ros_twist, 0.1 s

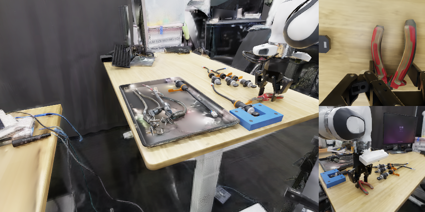R 409 -235 15, 0 0 -100, -96 27 0, 55. Camera 206 534 346, 66 -58 -48, -67 -74 -3

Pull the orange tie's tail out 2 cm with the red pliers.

twist: {linear: {x: -0.001, y: -0.010, z: 0.000}, angular: {x: 0.00, y: 0.00, z: 0.00}}
gripper: {position: 0.015}
